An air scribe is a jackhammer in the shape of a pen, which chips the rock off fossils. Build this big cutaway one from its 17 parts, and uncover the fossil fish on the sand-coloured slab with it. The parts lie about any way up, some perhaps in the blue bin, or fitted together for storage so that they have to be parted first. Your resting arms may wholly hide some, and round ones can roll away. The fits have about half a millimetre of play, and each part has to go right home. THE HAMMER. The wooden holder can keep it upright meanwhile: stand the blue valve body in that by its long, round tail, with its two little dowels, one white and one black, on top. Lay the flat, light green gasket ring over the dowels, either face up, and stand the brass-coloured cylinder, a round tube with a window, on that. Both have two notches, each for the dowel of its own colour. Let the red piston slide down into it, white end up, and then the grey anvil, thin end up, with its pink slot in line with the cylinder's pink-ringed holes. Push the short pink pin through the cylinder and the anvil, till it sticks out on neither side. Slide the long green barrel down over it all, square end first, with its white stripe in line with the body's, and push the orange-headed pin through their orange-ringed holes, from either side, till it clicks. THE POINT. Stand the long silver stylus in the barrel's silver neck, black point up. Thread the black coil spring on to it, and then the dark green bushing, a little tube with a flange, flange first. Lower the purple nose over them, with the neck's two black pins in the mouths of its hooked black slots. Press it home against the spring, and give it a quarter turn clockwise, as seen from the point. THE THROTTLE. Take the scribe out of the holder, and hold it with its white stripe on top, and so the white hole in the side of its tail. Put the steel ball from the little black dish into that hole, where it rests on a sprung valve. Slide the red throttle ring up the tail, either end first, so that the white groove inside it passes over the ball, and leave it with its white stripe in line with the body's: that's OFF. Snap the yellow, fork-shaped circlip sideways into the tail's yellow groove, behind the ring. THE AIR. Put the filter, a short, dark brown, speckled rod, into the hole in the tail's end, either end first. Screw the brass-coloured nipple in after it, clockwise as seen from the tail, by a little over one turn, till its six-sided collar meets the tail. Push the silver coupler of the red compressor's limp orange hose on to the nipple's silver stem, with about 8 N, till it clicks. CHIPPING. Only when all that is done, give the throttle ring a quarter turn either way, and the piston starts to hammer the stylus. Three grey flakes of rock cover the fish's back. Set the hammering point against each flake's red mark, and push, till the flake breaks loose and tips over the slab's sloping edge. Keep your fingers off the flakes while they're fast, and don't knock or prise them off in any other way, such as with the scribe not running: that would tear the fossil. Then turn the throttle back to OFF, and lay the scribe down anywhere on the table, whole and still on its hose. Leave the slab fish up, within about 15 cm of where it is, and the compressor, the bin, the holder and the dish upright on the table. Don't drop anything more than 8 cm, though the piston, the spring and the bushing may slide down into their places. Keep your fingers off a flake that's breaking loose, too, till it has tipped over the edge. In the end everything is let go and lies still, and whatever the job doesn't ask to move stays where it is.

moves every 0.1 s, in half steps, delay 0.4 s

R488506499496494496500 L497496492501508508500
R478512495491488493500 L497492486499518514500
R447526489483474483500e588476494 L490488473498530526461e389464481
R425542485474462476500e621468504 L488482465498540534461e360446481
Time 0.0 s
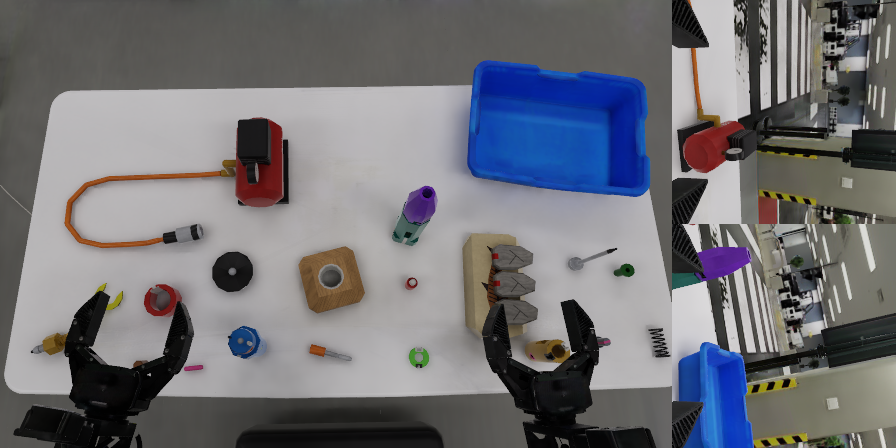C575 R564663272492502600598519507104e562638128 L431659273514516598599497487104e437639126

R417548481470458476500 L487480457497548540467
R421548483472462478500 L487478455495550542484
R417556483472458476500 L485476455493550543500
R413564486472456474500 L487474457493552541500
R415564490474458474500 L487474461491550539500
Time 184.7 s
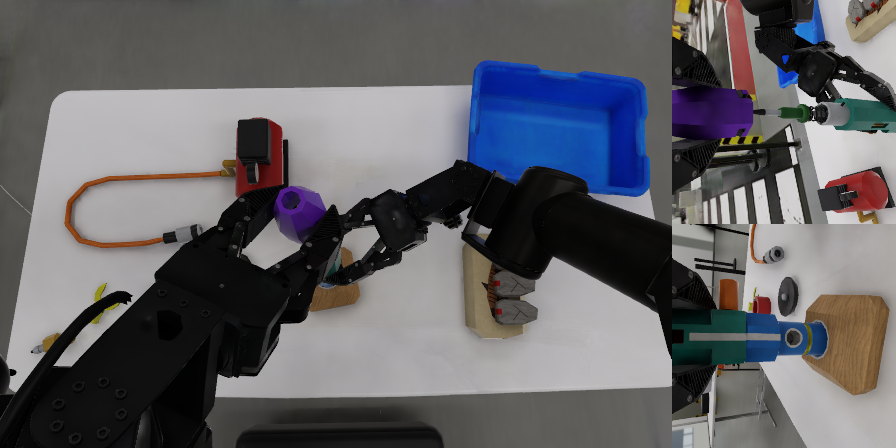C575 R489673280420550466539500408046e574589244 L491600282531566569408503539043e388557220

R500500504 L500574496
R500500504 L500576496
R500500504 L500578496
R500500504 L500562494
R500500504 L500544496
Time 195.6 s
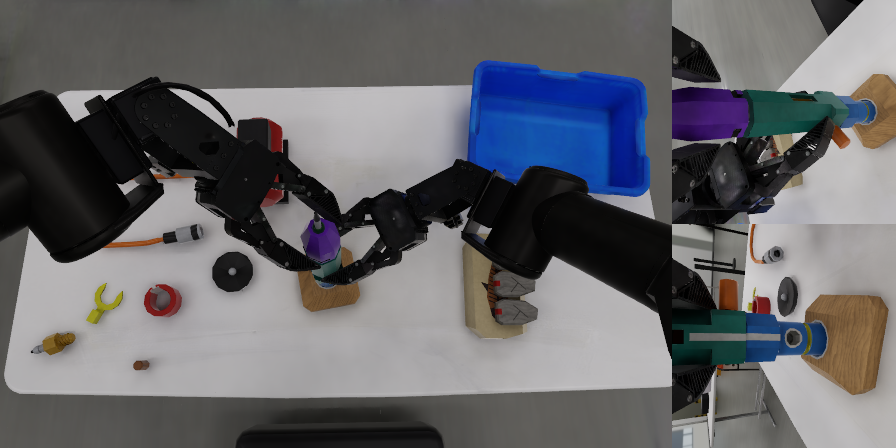C575 R489673280420551467539500408046e575588244 L493638280564570468545500589055e402569235

R494454502 L493490509
R494464502
R494468502
R494470502
R494470502
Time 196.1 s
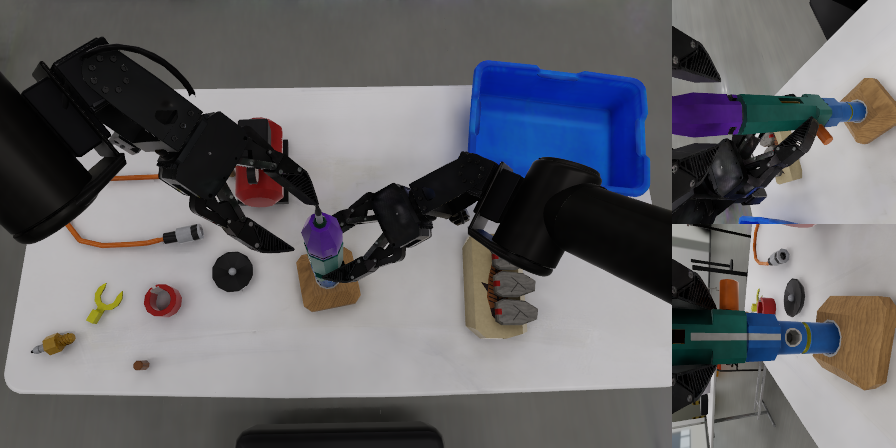C575 R490667280421552467538499408046e577583244 L486631283564570469545499589055e400567233

R492470501
R492470501
R494474500
R494480500
R494486498
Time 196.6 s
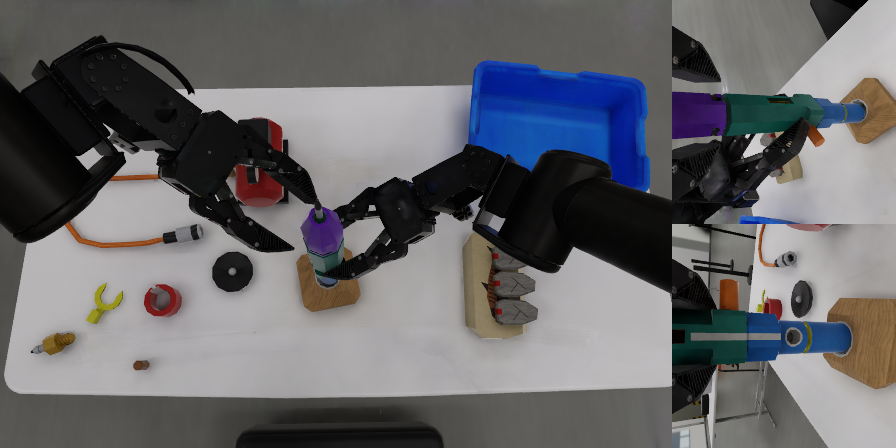C575 R490663280421552467538500408046e578580244 L486631284564570469545499589055e400567233

R492486499
R492486499
R494490498
R496494500
R498496500
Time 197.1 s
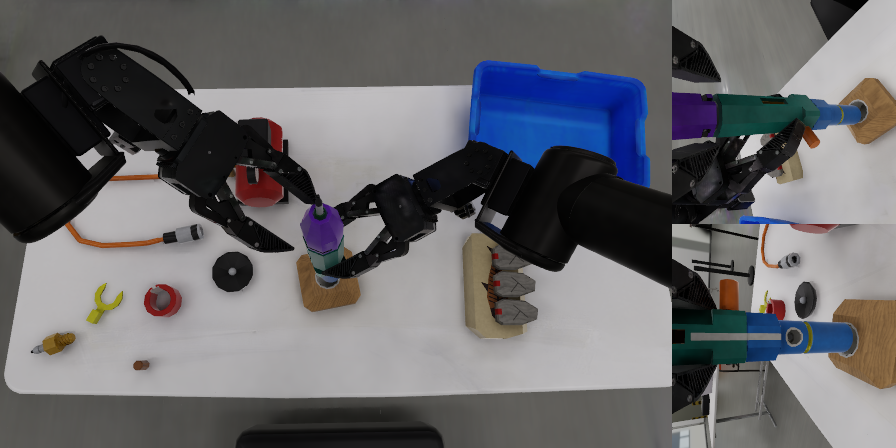C575 R490661280421552467538500408046e578578244 L486631284564570469545499589055e400567233

hold
hold
hold
R504496498492508499490 L492514499502502504470
R512494493486516497490 L484528499505504508470
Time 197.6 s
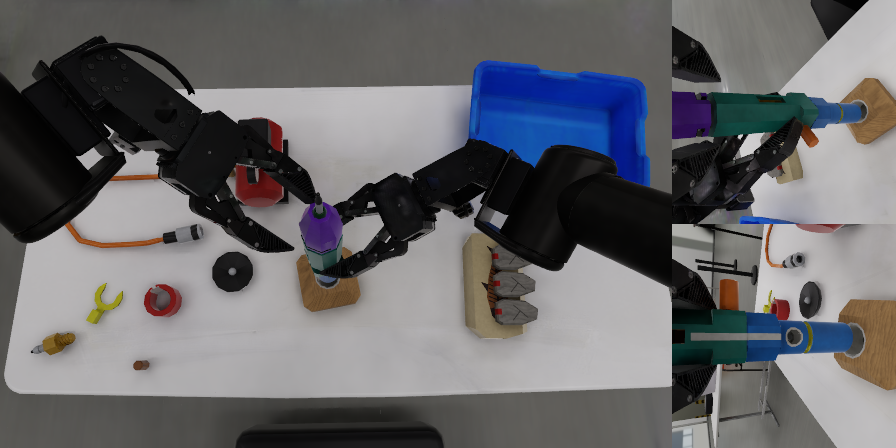C575 R489659280421551467539500408046e579578244 L486631283564570469545499589055e400567233

R523492488473528492490 L466558500511506515478
R529490488463536488490 L452582499516510523492
R535488484457540487490 L442598498516512527500
R539490479451544487490 L438604498518512529500
R543492479449546485490 L442604498518510529500
R543492481449546485490 L444598498518510527500e508496503
